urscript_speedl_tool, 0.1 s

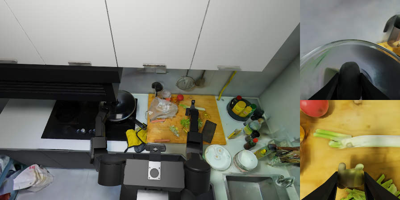R 379 1312 799, 9 79 60, 99 -1 -13, 38. L -269 1181 805, 34 33 88, 94 -1 -35, 32. Camera 1368, 1 82 57, 100 -2 0

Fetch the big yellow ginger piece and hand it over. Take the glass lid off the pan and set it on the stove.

speedl(in_tool([0.000, 0.000, 0.000, 0.00, 0.00, 0.00]), a=5) # right
rq_move(255) # right
speedl(in_tool([-0.002, -0.004, 0.002, 0.00, 0.00, 0.00]), a=5) # left
rq_move(255) # left
